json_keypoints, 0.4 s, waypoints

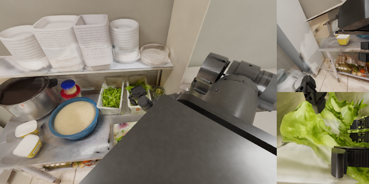R 474 -564 67, -9 -2 -100, -53 85 3, 68, tips -59 -53 144, -78 -131 143, -55 -151 141, -5 -90 64. L 437 390 193, 80 33 -50, 32 -94 -11, 129, tips -62 47 147, -94 191 126, -74 219 119, -11 105 32. Base. Head -48 48. Camera 36 -44 893, 43 -53 -73, -77 -64 1
{"right": {"points": [484.3, -562.5, 186.7, 497.1, -601.6, 65.7, 450.2, -527.1, 68.7], "thumb": [-59.0, -53.4, 144.4], "index": [-77.5, -130.6, 143.0], "middle": [-54.5, -151.2, 141.4], "ring": [-5.5, -90.0, 64.2]}, "left": {"points": [340.4, 350.1, 252.3, 460.8, 320.1, 184.7, 412.6, 460.1, 200.8], "thumb": [-61.6, 47.1, 146.7], "index": [-94.4, 191.5, 126.2], "middle": [-73.6, 218.6, 119.1], "ring": [-11.1, 104.9, 32.4]}, "base": [0.0, 0.0, 0.000], "head": [-0.838, 0.839]}

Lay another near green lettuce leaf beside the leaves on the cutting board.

{"right": {"points": [484.8, -562.9, 186.6, 495.6, -599.5, 65.6, 451.7, -529.2, 68.8], "thumb": [-58.9, -55.4, 143.4], "index": [-75.0, -126.2, 141.3], "middle": [-52.0, -146.5, 140.0], "ring": [-5.5, -89.8, 63.8]}, "left": {"points": [340.5, 350.2, 252.5, 461.0, 320.2, 185.1, 412.8, 460.2, 201.2], "index": [-94.7, 191.9, 126.1]}, "base": [-0.2, 0.1, 0.000], "head": [-0.835, 0.837]}
